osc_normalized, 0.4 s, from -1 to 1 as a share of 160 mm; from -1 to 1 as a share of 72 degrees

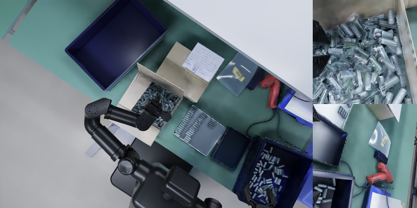R 260 -445 290, 74 32 -59, 39 -92 0, 108. L 354 310 129, 35 17 -92, -93 16 -32, 18. Camera 274 252 1513, 4 3 -100, 55 -83 0

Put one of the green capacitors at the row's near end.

[0.000, 0.000, 0.000, 0.000, 0.000, 0.000, -1.00, 0.076, 0.044, -0.234, 0.000, 0.006, 0.004, 0.67]
